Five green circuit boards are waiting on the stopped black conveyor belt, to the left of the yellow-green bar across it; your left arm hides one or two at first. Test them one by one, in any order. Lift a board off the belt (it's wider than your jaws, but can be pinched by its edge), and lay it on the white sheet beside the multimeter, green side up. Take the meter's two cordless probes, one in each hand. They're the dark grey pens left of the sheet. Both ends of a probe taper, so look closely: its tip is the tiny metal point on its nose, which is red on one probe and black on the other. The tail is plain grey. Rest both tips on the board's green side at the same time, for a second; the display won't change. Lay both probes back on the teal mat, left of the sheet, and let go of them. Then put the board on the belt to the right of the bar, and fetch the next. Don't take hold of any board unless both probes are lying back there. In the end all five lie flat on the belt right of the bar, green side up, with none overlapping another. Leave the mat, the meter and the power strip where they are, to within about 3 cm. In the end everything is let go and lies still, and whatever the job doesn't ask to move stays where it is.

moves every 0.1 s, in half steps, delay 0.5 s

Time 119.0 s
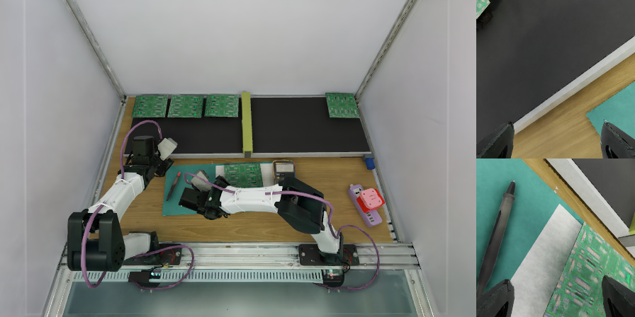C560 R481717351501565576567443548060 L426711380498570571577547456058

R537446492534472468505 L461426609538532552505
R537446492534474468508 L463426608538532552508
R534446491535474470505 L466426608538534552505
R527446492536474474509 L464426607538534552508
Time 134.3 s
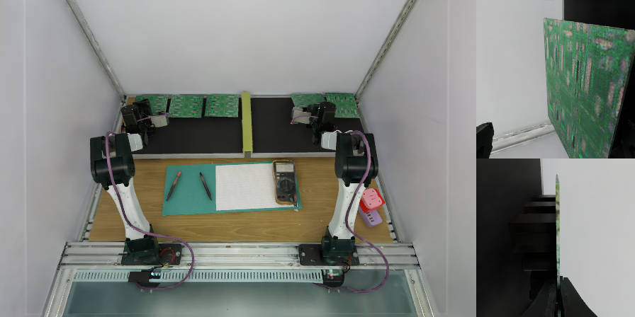C560 R578712442497534594499406534002 L403713438497536593502593464086

R493504498 L497496500
R493504498 L497496500
R493504498 L497496500
R493504498 L499496498
R493504498 L500496500
R493504495497498500514 L500496500
R494504492497498500508
R497506490499500498540 L500496500503500500476
R514494499505508496532 L500496500503500500476
R529484505509512495540 L500496500503500500460
R536480510512514496528 L500496500503500500473
R539478510512516496538 L500496500503500500460
R541476513513516494524 L500496500503500500462
R542472515512518493512 L500496500503500500473
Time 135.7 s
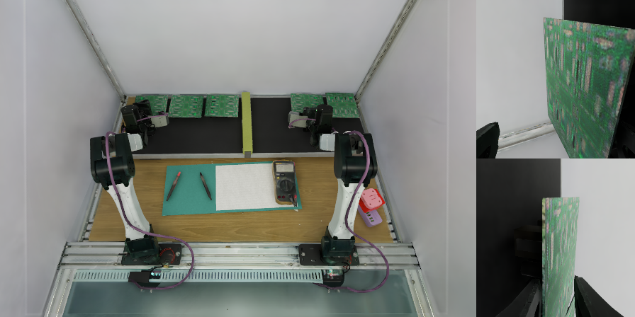C560 R573717439490539592498408539032 L403713438497536593502593464071

R541484511508518494500 L500498500503500500495
R541484511508518494500 L500506497
R541484511506518495500 L502508496
R539486510506518495500 L502508496
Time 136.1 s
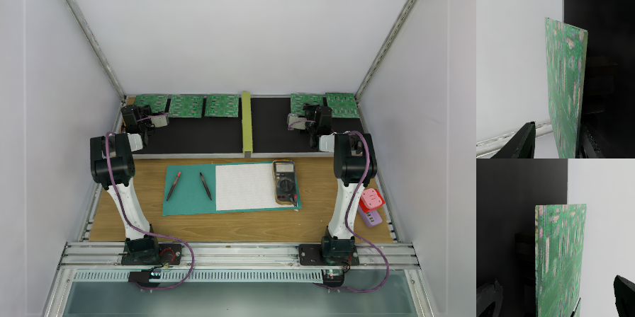C560 R571717438488538592498408538082 L403713438497536593502593464017

R534480498508516497500 L500508484492500499499
R530476487509514498500 L499508473488502497499
R525488457498512501500 L501494453483502495499
R520498431488514504500 L504480441481502495499
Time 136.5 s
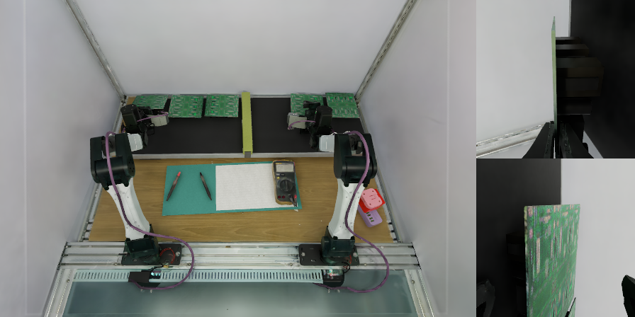C560 R571716439488537592498407537088 L403712438497533594502594467002

R519500440485512504500 L502482450483502495499
R514464456478518514496 L506450447489498496499
R509430475475522527500 L513422442494498499499
R505402471474528535493 L529400424503494500499
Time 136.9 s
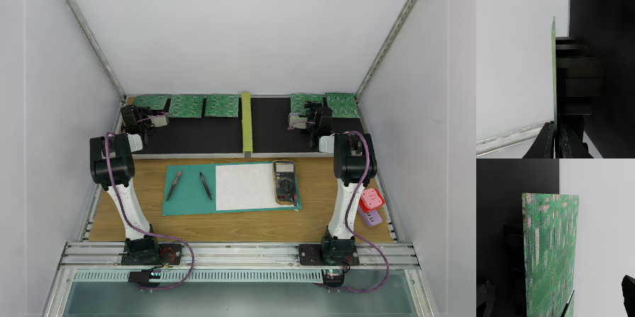C560 R573716438492535593499406535088 L403712437497534594501594466002

R502372473481530540495 L543378418512488503499
R496392460485530540492 L556404428518488504499
R488430443483526536494 L573442440514488502499
R484468434480524533500 L568476454510490500499
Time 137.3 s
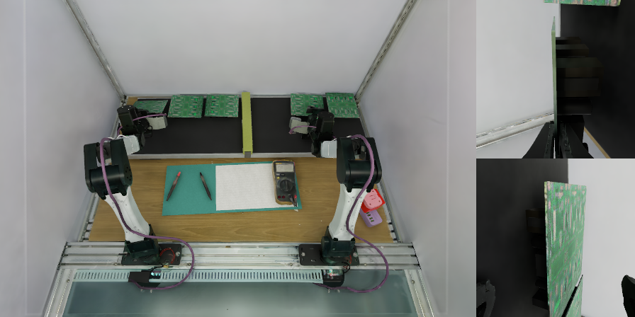C560 R575717431495541591504409541086 L404708428497542591503591458002

R482488428479522532494 L559498456504486499499
R484496421481522530494 L551494455506486498499
R483498414482522529500 L553486454507486499499
R488490433487518523500 L537478469509488498499
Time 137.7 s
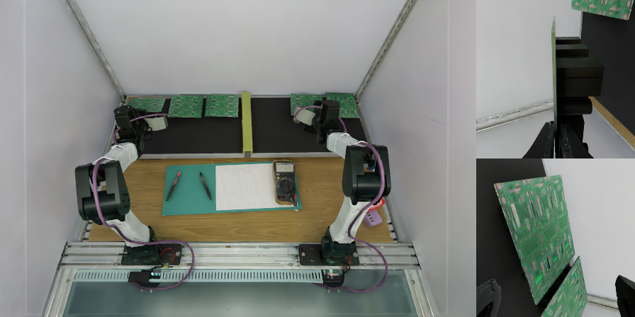C560 R576703427499548588525415547078 L410692415493537593502593463002

R488488436487518523495 L538480468509488498499
R487488434487518523495 L542488462506486498499
R483496420484520525500 L552496449504486499499
R487494434488516520500 L543492464504488499499
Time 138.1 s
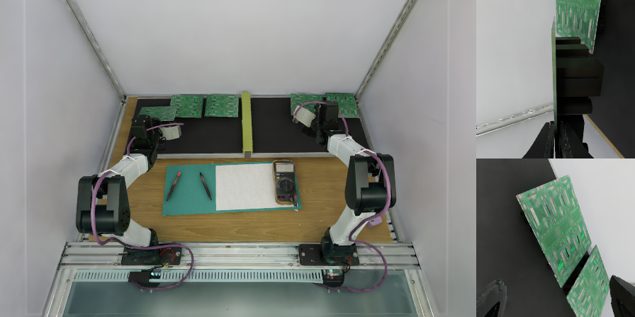C560 R573702418500556583541424551071 L423695406491539592501592461002

R487494434486516521494 L538492465504488499499
R488496433486518524494 L534494463504484499499
R484502418483520526500 L546500451503484500499
R487498434488516520500 L537498463503488500499
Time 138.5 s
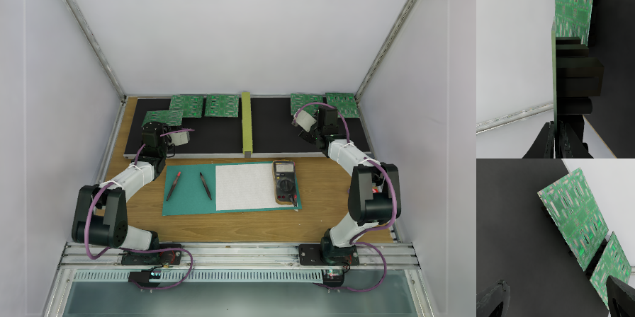C560 R571702409500560580553433551066 L431694400489538592501593462002

R485496436486516521495 L538496468503486500499
R487498434485516522495 L538496468503484500499
R483504420483518526500 L552498459501484502499
R485502433486514521500 L544496468503488500499
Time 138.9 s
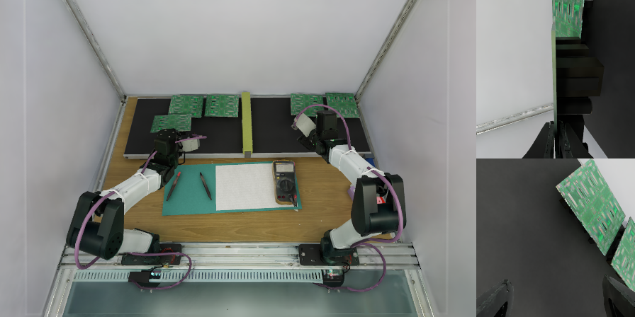C560 R568702401498565576564442551061 L441694394488537592500593463002

R485500433486514521494 L537496469503486500499
R485502433483516524494 L535494467504484502499
R481506421480518526500 L549496459502484503499
R485504433483514521500 L545494467502488503499
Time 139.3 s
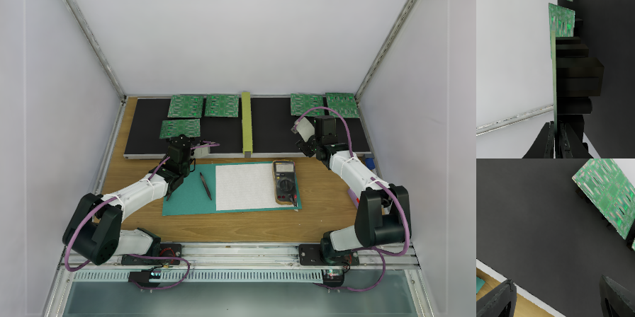C560 R565702393496569573573453549057 L450694387487536592499593464002

R484504431485514522494 L543494471502488503499
R486508427483516524494 L541492471504486505499
R480510416480516526500 L554492462505486506499
R484506431483512521500 L548490470505488506499
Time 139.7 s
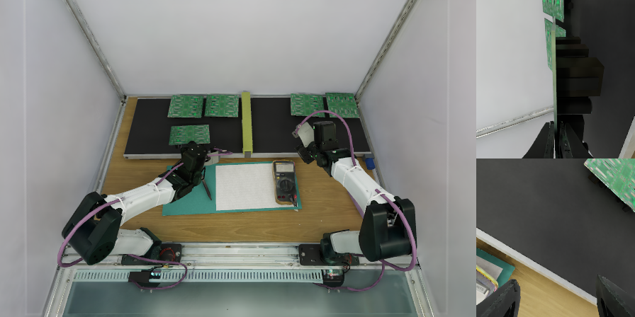C560 R563702385494572569581463545052 L459695381487536592498593464002

R485506433483514521495 L544492468505488506499
R486510430483514521495 L538492468506486508499
R482512422483516524500 L549492459506486511499
R483506427485514522500 L563492453506490511499
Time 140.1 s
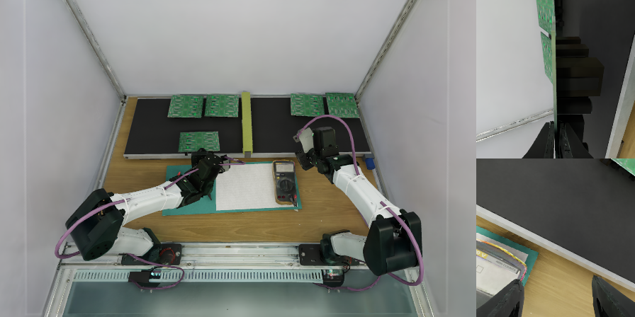C560 R561702377491575566588474541047 L469696374488536592496593463002

R488502436486514521500 L561490452507490509499
R491504443487512516500 L551490455507488509499
R495506458489510511495 L550492460509486505499
R498502471493506508495 L554494465513486500499
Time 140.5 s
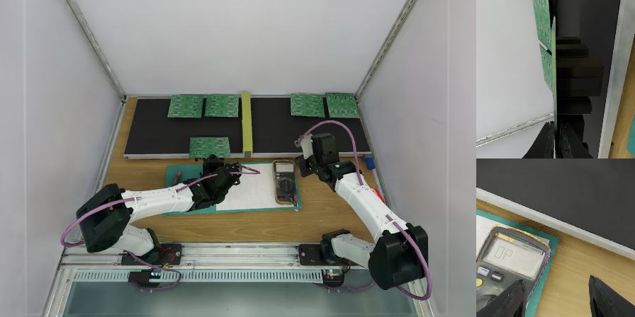C560 R558702369488577563592486536042 L479697368489536593494593463002

R502500483497506505500 L558496467515488496499
R503500485 L538492478516488500499
R503500485 L533508484515490496499
R502500486 L533524490517490492499
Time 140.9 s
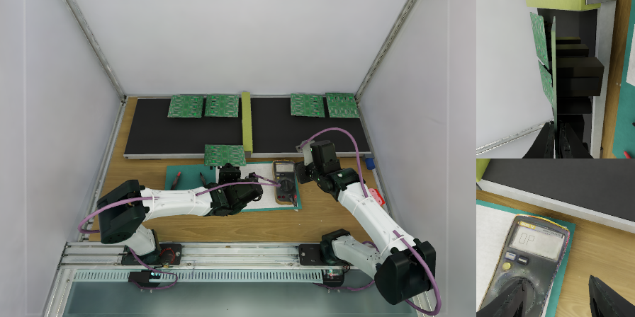C560 R556701361484577561595496530042 L493697359492537592493592462002

R502502486 L541542491517492486499
R502502486 L538530493517494489499
R502502486 L527530502517494489499
R501504489 L513526510517492492499
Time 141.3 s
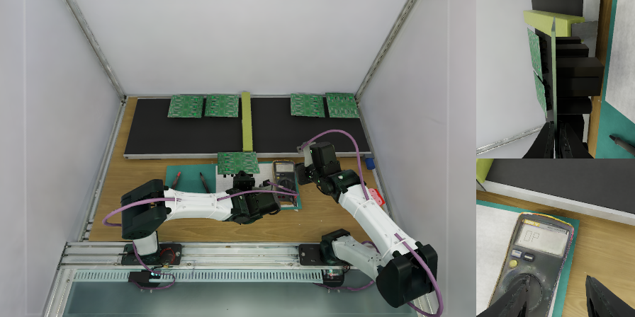C560 R555701360483577561596499528038 L504700354493538592499592462002

R501504494 L504534515515492496499
R500504497 L494536512512492503499
L485536510512492509499
L485528507511494511499
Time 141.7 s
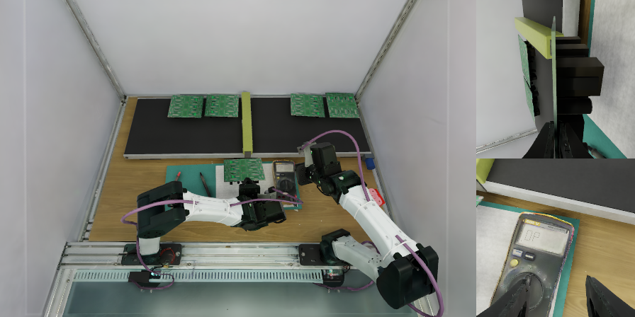C560 R555700360483577561596500527038 L509708351495538592503592462002

L482526506511494514499
L481526505510494515499
L479524506511494517499
L479522506511494517499
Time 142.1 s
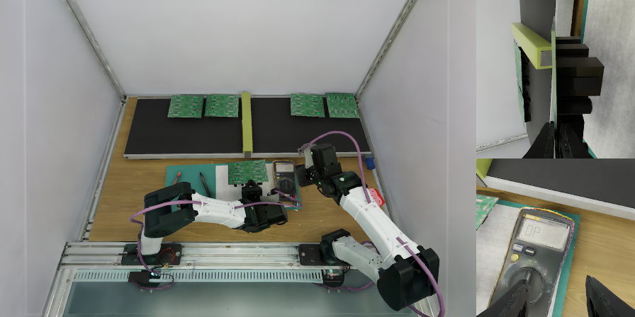C560 R556701358483578560596500528038 L512713351497537593509593463002

L478522504511494517499
L479522506509494518499
L479516506509494518499
L478514504509494518499
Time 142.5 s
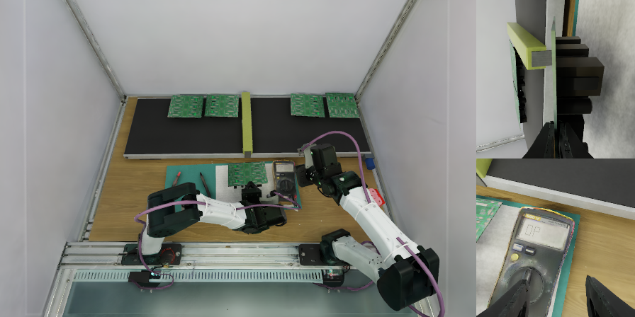C560 R556701358483578560596500528038 L512717351497537593509593463002

L478514504508494519499
L478514504508494519499
L478512504508494519499
L478512504508494519499
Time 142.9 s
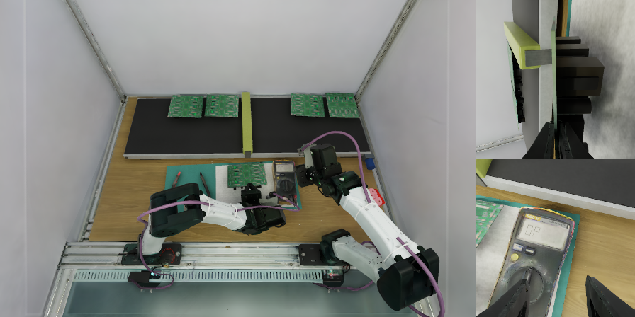C560 R556701358483578560596500528038 L511719351496537593508593463002

L480510503508494517499
L484506502506496513499
L490502503502498509499
L494498502
L497498502
L497496502
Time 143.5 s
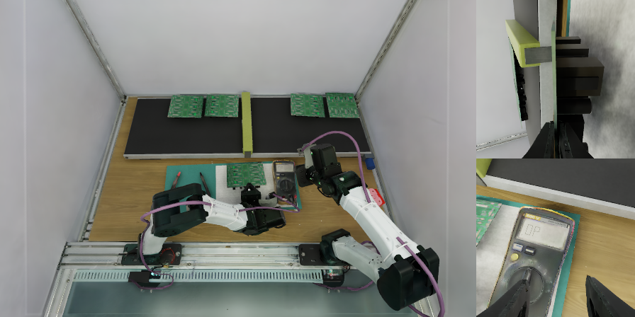C560 R556701358483578560596500528038 L510720352494535594505594466002

hold
hold
hold
hold
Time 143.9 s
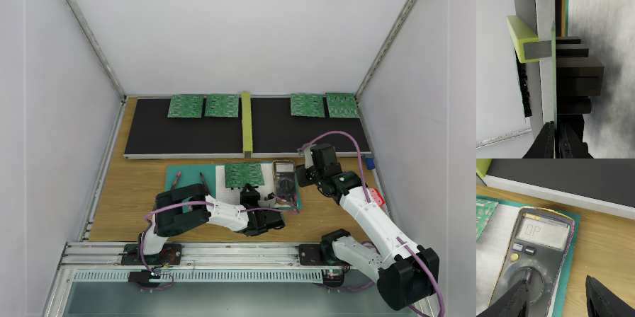C560 R556701358483578560596500528038 L509721352492533594502594467002

hold
hold
L501498502500500500514
L501498502500500500507
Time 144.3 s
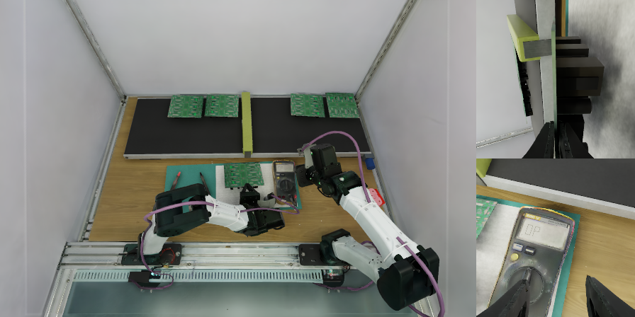C560 R556701358483578560596500528038 L509721352492533594502595467002

L501498502500500497505
L509496498501500494500
L510496497501502492500
L510496497501502492500
L510496497501502492500
L509498498501500492540
L508498497501500494540
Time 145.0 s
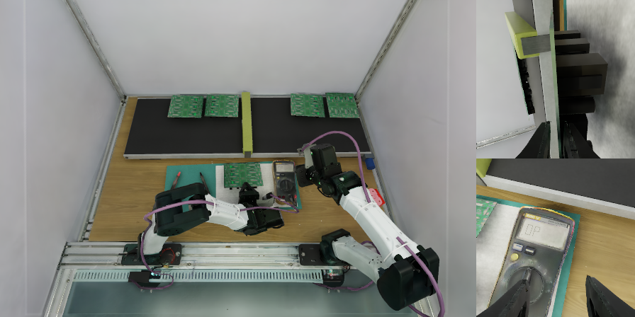C560 R556701358483578560596500528038 L507721352490533594498594467008

L505498496499500496540
L503498498500500497540
L503498500500500497536
L503500500500500497519
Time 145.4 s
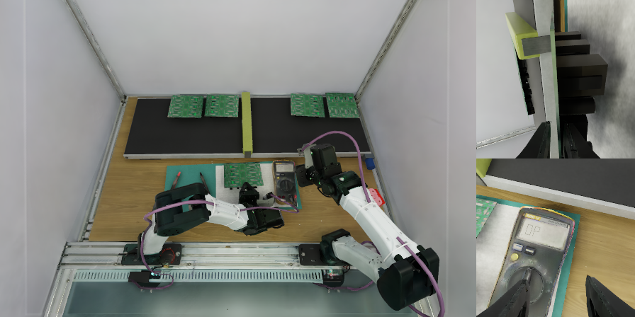C560 R556701358483578560596500528038 L508721352490533594499594467014

hold
hold
hold
hold
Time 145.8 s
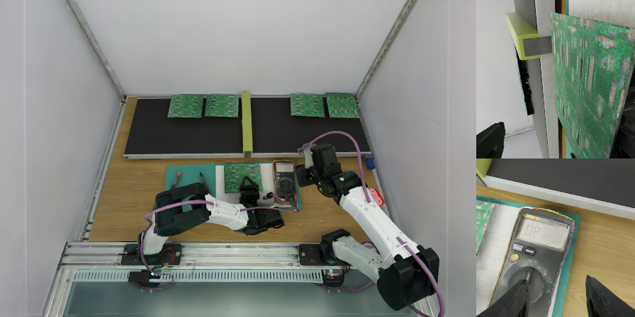C560 R556701359483578560596500528038 L508721353490533594500595467086

L490504485499500508500
L482506471498498517500
L476508450494498522500
L472512433493498523500
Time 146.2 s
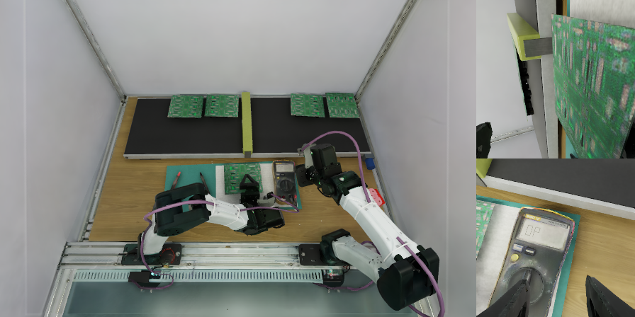C560 R556701359483578560596500528038 L508721353491532594501595468088

L472494435489494511500
L468476446484486500500
L472456471482480484495
L480444488479476473495
L473452491478476469493
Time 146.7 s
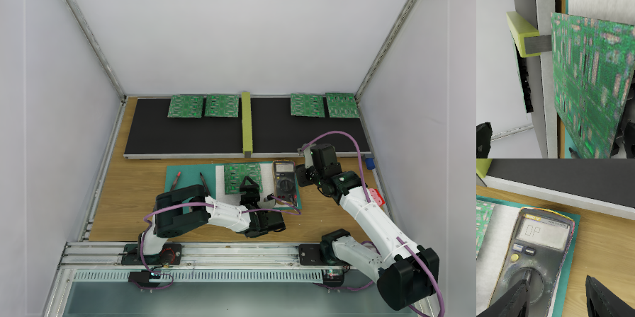C560 R556701359483578560596500528038 L508720349490533594501594466088

L467460493478478469500
L462478494478480466494
L462490497479482463500
R494498505502504499500 L449504500477482465494
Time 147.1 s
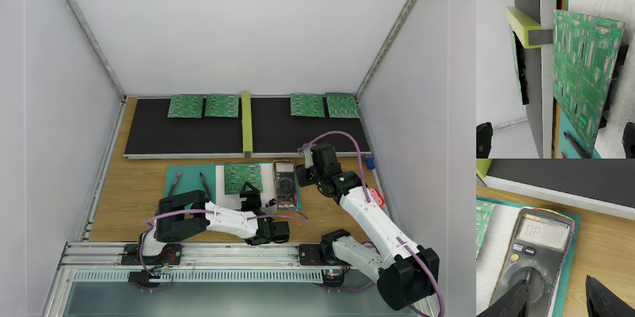C560 R556701359483578560596500528038 L509715342488537592509593463086

R487496510503508498500 L435520498476484466500
R466496512504510499500 L422532498474484467494
R451492513508512501500 L416536497474484467500
R436490509510512503500 L421536496474486470493
